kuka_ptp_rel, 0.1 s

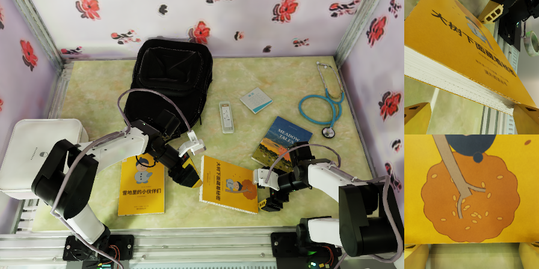R joints 5 74 23 -32 -39 -80, 163 -189 13, 4 63 -78, 100 -6 0, 76. L joints -36 96 58 -40 54 20, 178 16 103, -36 -73 -58, -72 -17 67, 69. Camera -167 6 942, 51 -1 -86, -2 -100 0

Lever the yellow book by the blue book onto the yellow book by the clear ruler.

R: GRIP(75.0)
L: PTP_REL {A1 -0.08, A2 0.55, A3 0.68, A4 -0.09, A5 0.09, A6 3.39}
L: GRIP(67.9)
